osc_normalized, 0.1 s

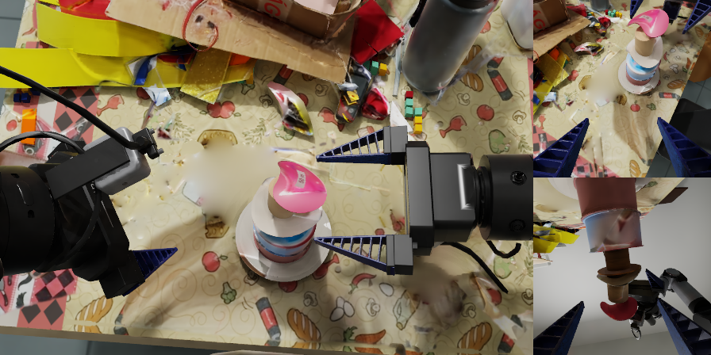R 344 -43 160, -3 98 -18, -99 0 13, 92. L 315 132 176, 32 -56 -77, -87 -49 0, 87. Camera 136 5 835, 32 2 -95, 6 -100 0

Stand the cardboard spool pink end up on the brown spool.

[-0.038, -0.128, 0.099, 0.000, 0.000, 0.000, -0.80, 0.000, 0.000, 0.000, 0.000, 0.000, 0.000, -0.70]
